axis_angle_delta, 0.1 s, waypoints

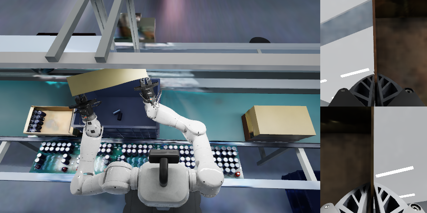R 549 123 646, 42 14 90, 33 -94 -1, 3. L 426 474 641, 48 17 86, 36 -93 -1, 3. Camera -155 -3 1369, 55 3 -84, 3 -100 -2

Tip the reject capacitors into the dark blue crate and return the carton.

right position: 0.4 -1.2 -1.2; rotation: -0.37 0.93 -0.09 9.0; gripper: 0.0
left position: 1.2 -1.3 -1.2; rotation: -0.31 0.93 -0.20 9.3; gripper: 0.0
